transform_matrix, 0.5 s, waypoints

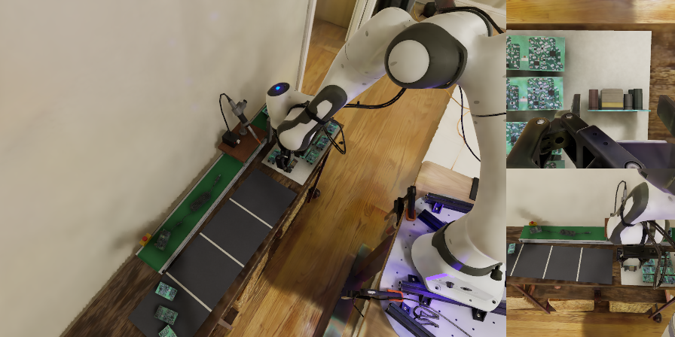R 499 -148 39, -26 1 -97, 4 100 0, 76. Camera 311 430 993, 27 -43 -86, -85 -53 0
matrix: -0.965 0.045 -0.258 0.499 0.042 0.999 0.015 -0.148 0.259 0.004 -0.966 0.039; gripper: 0.076

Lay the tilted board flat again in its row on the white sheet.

matrix: -0.967 0.044 -0.252 0.505 0.042 0.999 0.011 -0.149 0.252 0.000 -0.968 0.025
